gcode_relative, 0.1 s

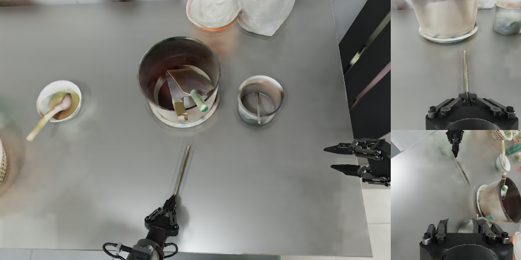R 474 -257 232, 26 66 -71, 63 44 64, 49. L 410 119 24, 78 -20 -59, -24 -97 1, 5. Camera 320 -7 878, 32 7 -94, 1 -100 -7

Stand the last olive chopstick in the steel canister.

T2 G91 G1 X-1.1 Y1.2 Z14.8 A-0.5 B2.3 C1.0 S0.0
